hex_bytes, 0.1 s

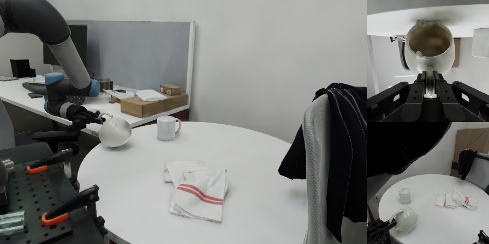R -324 329 934, 89 4 -45, 45 0 89, 11. Camera 429, 2 32 95, 100 -5 0

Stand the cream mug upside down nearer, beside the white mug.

8478017A1800800800FFE
